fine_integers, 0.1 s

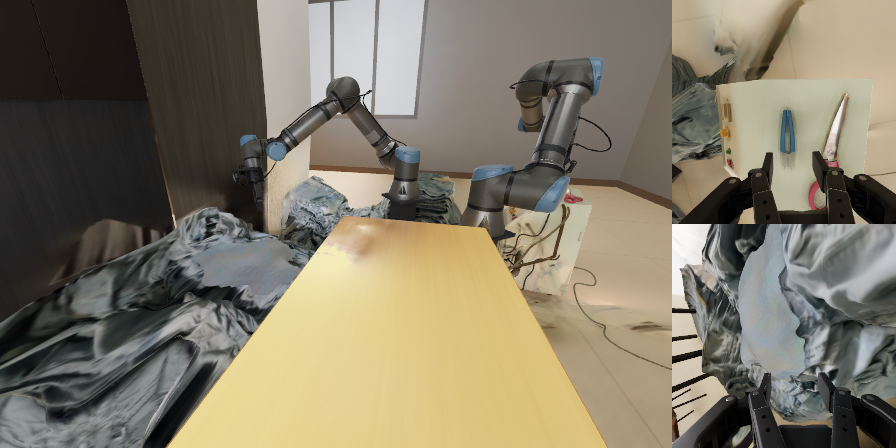R 691 -326 560, 2 46 -89, -4 -89 -46, 57. L -715 35 634, -8 0 -100, -67 74 5, 48. Camera 874 908 975, -37 -85 -38, -91 40 0
69050,-32606,55968,-26671,631,-192,5683,-71483,3489,63420,10947,-28584,-406,4792

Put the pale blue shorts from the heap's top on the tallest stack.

69100,-32585,55782,-26654,624,-206,5739,-71481,3489,63424,10947,-28581,-405,4775
